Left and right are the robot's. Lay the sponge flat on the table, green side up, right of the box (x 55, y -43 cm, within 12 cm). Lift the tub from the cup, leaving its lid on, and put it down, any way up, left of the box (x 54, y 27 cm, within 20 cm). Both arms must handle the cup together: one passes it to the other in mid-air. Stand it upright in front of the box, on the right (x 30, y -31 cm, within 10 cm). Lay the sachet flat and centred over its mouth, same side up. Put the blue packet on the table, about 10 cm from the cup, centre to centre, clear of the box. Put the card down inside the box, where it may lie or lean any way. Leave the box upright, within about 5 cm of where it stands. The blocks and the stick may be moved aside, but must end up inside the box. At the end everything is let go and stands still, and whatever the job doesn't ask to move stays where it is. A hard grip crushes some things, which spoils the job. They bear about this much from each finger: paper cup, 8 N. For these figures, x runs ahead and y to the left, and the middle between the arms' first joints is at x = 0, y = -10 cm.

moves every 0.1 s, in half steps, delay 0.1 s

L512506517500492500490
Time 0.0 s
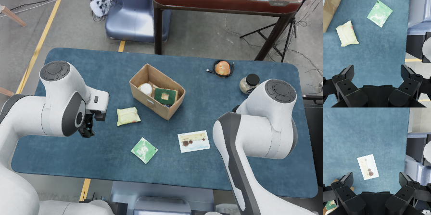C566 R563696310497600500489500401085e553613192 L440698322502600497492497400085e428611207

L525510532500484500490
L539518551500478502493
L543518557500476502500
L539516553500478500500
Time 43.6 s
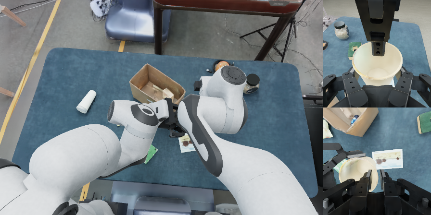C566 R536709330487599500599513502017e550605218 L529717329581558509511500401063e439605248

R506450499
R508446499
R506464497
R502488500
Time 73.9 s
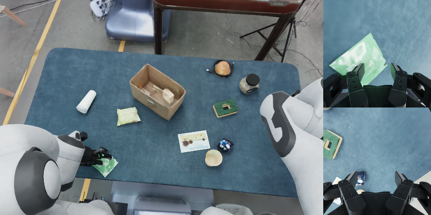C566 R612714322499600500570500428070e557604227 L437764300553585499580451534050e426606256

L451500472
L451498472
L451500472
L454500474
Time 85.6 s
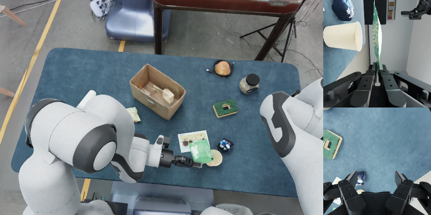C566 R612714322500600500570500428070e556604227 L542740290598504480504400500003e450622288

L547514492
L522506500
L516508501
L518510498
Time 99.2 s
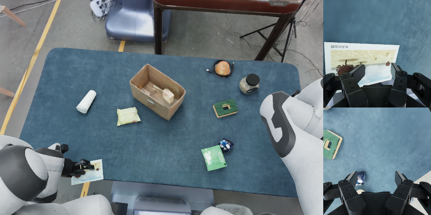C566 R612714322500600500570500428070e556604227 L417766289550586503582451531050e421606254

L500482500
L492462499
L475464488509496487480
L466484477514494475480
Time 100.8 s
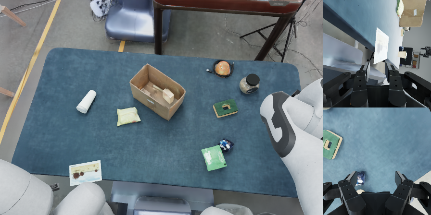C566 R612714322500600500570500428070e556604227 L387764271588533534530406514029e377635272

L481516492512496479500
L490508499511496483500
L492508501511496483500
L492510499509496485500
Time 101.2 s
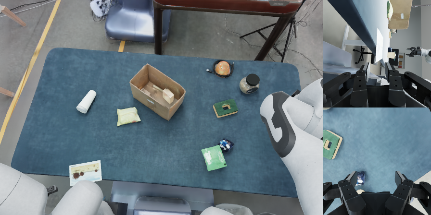C566 R612714322500600500570500428070e556604227 L384767270591517538515402508029e366647271

L492510499509498485500
L494510499509498487500
L494508501509496487500
L494504501505496494500
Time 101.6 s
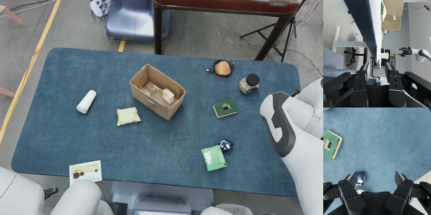C566 R612714322500600500570500428070e556604227 L383769269591506540505400504029e361656269

L496498502
L499494506
L501496506
hold
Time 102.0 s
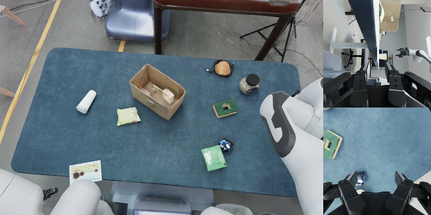C566 R612714322500600500570500428070e556604227 L383770269591504541503400502029e360658268

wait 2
L521498510
L542500516
L554502523
L550502524
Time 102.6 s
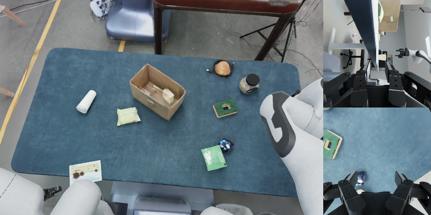C566 R612714322500600500570500428070e556604227 L388770271591503542503400502029e361657269

L542500520
L540500517
L538502517
L538502519
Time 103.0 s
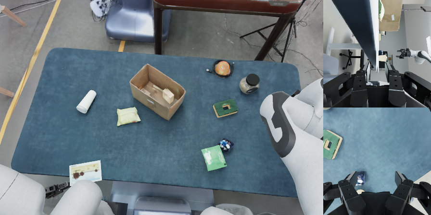C566 R612714322500600500570500428070e556604227 L397770275591503542503400502029e363654272

L521502512500502500470
L506500505500500500470
L494500501500500502473
L498500498500500500482
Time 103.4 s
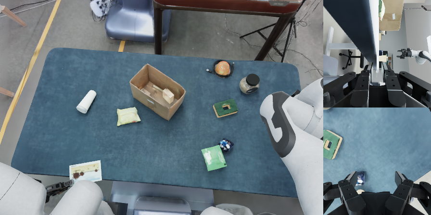C566 R612714322500600500570500428070e556604227 L401770277591503541503400502013e364654274

L500498500500500500491
hold
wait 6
L502474498
L504446498
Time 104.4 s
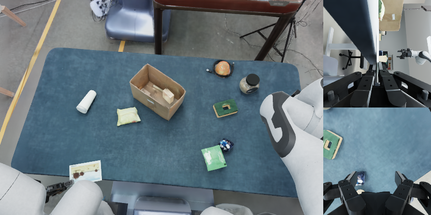C566 R612714322500600500570500428070e556604227 L401769277591503542503400502003e365652273

L504424498
L504424498
L504460496
L502488498
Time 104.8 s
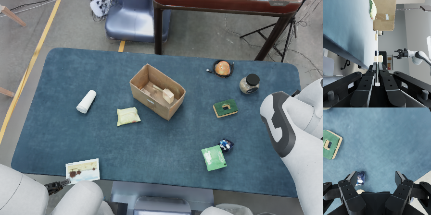C566 R612714322500600500570500428070e556604227 L401757277591504542504400502003e370642271

L500504498
hold
hold
hold
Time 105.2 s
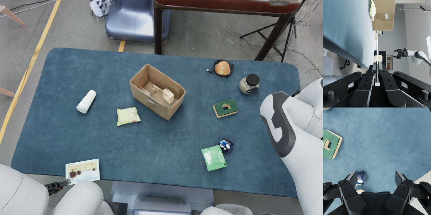C566 R612714322500600500570500428070e556604227 L401757276591504541503400502003e371640271

L505470510
L512444519500500502497
L528422546493496511497
L540420565490494519497
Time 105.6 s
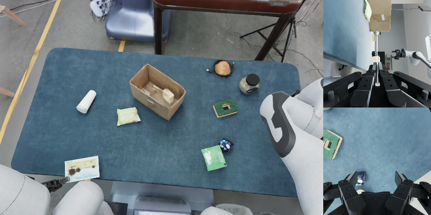C566 R612714322500600500570500428070e556604227 L402749279591505542504400502002e377634269

L549426578488492521497
L547428578487494517497
L543430577489492517497
L543430575489492517497
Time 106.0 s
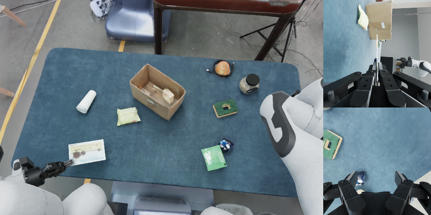C566 R612714322500600500570500428070e556604227 L411734295587520545517402510002e402612257

L545428574489492517497
L545428576489492517497
L543430577490492519497
L545432576490492519497
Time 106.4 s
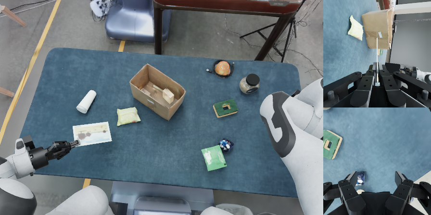C566 R612714322500600500570500428070e556604227 L420718311581534548528406518002e427605234

L547434576487492517497
L547436578487492517497
L544450566489494515497
L539462555493494513497
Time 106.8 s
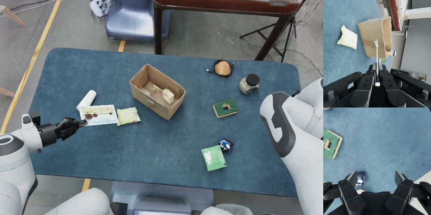C566 R612714322500600500570500428070e556604227 L429704327574547548539412527002e443608217

L536470547493494511497
L525480534495496506497
L529480534493496511497
L533482539491494515497
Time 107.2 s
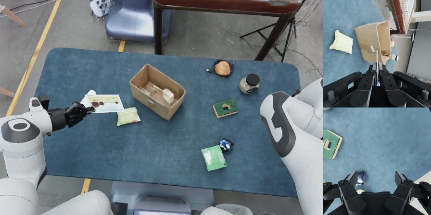C566 R612714322500600500570500428070e556604227 L436698336569555548544416532002e446610212

L548474548492494519497
L548476548490490521497
L542488545486488523497
L539490537486492521497
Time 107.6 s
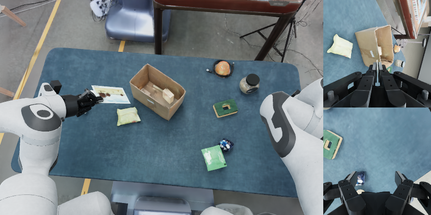C566 R612714322500600500570500428070e556604227 L445694345558567547553426540002e449611211

L543488536488492519497e526500518
L541494539486490521497e526498526
L543496538488492521497
L546496540488492521497
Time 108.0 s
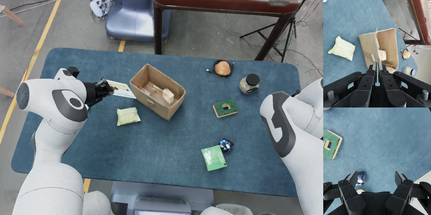C566 R612714322500600500570500428070e556604227 L455692352544579543561438550002e454612214

L541502539486490523497
L547502538486490523497
L552496540488490521497
L543500538486490523497
